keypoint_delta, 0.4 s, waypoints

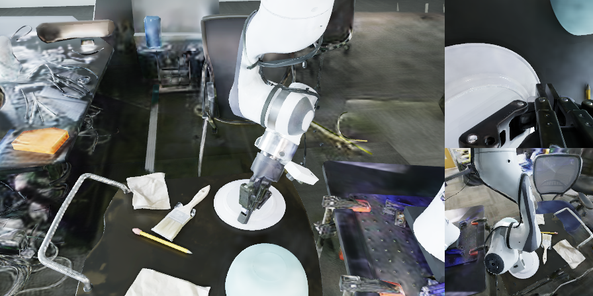R 52 608 578, -42 78 -47, -53 -63 -57, 7. Camera 633, 0 57 82, 100 0 0

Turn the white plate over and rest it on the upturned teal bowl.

R510513542501503502497498497
